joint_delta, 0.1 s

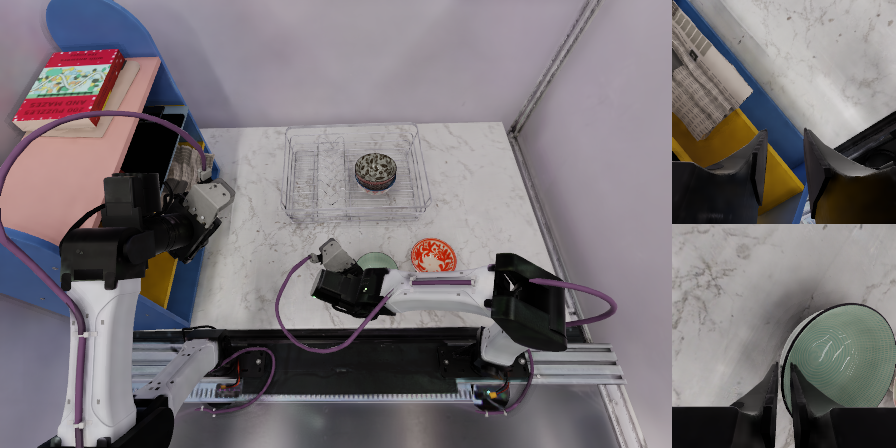R joints 72 97 58 -31 37 26, 178 -18 57, 64 10 -76, 52 -78 34, 10. L joints 1 54 79 -77 10 44, 196 302 284, 60 -18 -78, -62 -72 -32, 29. Camera -112 13 858, 50 3 -87, 0 -100 -3

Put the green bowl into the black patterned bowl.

R498498497502487493497 L500500500500500500501
